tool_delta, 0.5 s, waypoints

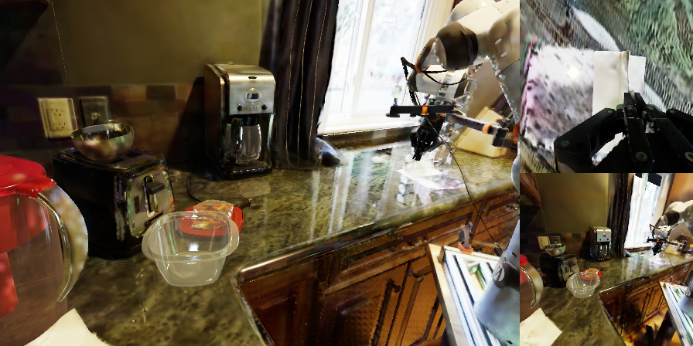R 622 347 1078, -23 97 -10, -39 0 92, 9. Camera 409, 2 38 93, 100 -5 0

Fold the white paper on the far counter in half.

R489522523498502501492
